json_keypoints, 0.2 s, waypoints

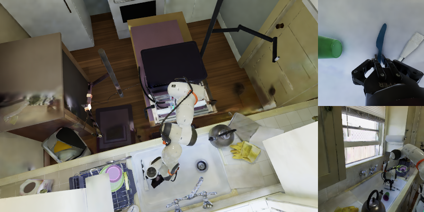R 456 -338 -158, -1 0 -100, 40 -92 -1, 23. Camera 508 -296 1552, -35 7 -93, 20 98 0
{"arm": {"points": [457.6, -338.5, -37.8, 447.9, -318.4, -157.6, 465.1, -357.4, -158.0]}}

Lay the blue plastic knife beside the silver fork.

{"arm": {"points": [458.1, -340.1, -37.9, 453.8, -330.3, -157.8, 461.9, -348.9, -157.9]}}
